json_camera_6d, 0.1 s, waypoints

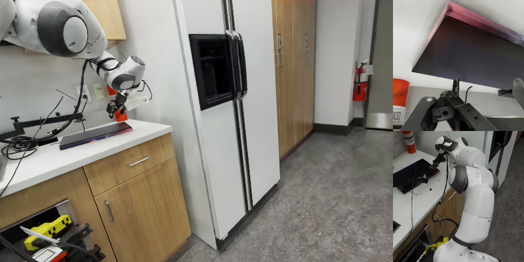R -425 -86 1023, -51 63 59, -49 35 -80, 69. Camera 458, -15 -94 -29
{"arm": {"position": [-0.425, -0.086, 1.023], "rotation": [0.706, 0.696, -0.132, -0.492, 0.347, -0.799], "gripper": 0.069}}

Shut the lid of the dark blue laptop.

{"arm": {"position": [-0.426, -0.097, 1.002], "rotation": [0.712, 0.689, -0.135, -0.476, 0.333, -0.814], "gripper": 0.088}}
